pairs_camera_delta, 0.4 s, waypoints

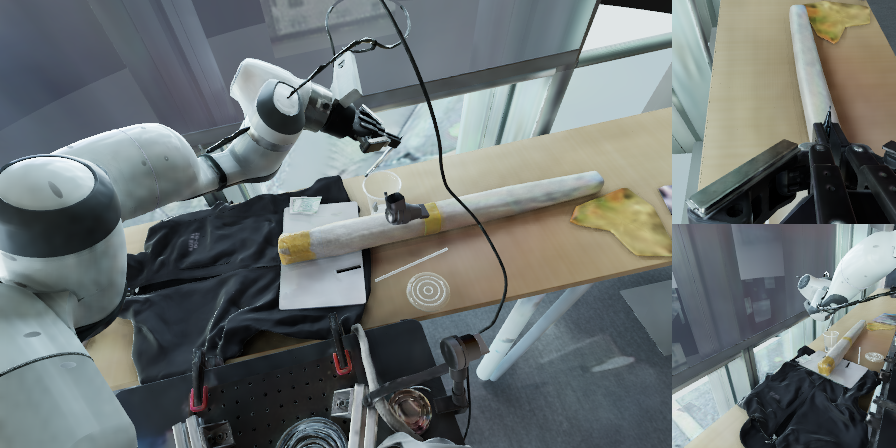R 124 -178 850, 88 26 41, 7 77 -63, 8. Camera 829, -12 -60 -79

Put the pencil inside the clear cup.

position x=+18 y=+42 z=+51 rotation rx=+2.4 ry=+8.5 rz=-7.9 grip=-8
